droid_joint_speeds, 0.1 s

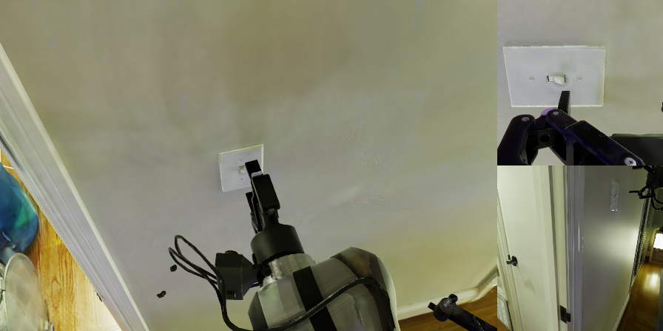R joints 34 -19 -43 -136 146 147 -73, 634 -62 399, 98 18 0, 0 0 100, 83. Camera 161 -10 1103, 58 -6 -82, -10 -99 0

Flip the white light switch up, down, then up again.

done
